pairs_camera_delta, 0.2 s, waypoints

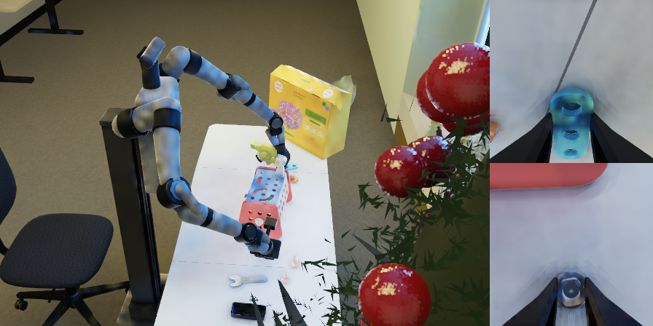R 86 330 1861, 16 39 91, 96 15 -23, 23. L 171 15 2328, 17 79 60, -28 -54 79, 31. Camera 1342, 0 -83 -56

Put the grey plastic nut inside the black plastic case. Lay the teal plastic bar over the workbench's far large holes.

R: rotation rx=+0.3 ry=+0.2 rz=+0.1 grip=-23 | L: position x=+0 y=-1 z=-1 rotation rx=+0.2 ry=-0.1 rz=-0.4 grip=-31
